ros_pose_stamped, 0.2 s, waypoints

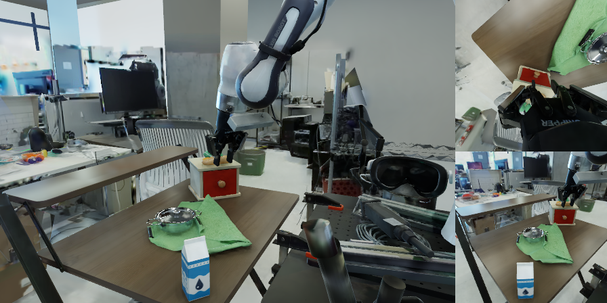R 614 -71 140, 24 -15 -96, 38 92 -5, 46. Camera 165 683 356, 49 -85 -21, -87 -50 0
pose: {position: {x: 0.6137, y: -0.0711, z: 0.1397}, orientation: {x: 0.191, y: 0.971, z: -0.051, w: 0.136}}
gripper: {position: 0.0463}

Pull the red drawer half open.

pose: {position: {x: 0.6108, y: -0.0749, z: 0.1181}, orientation: {x: 0.300, y: 0.939, z: -0.058, w: 0.155}}
gripper: {position: 0.0466}
